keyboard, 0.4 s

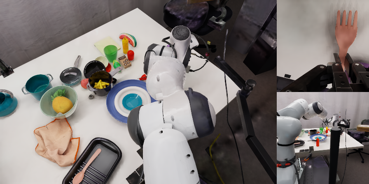R 210 821 752, 15 90 40, -93 -1 36, 12. Camera 857, -1 83 55, 100 1 0

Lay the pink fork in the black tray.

> r4 w1 x12
